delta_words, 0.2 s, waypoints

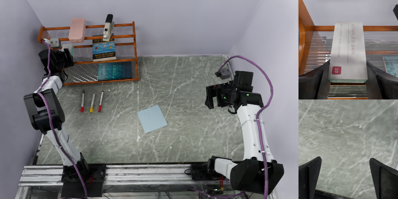R 318 745 432, -18 77 62, 96 0 28, 84. L -457 765 720, -7 22 97, 100 -1 7, 54. Camera 952, 1 86 50, 100 -1 0

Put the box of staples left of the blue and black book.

R right 0 close 1 L left 4 down 5 away 3 tipaway 1 ccw 1 close 41
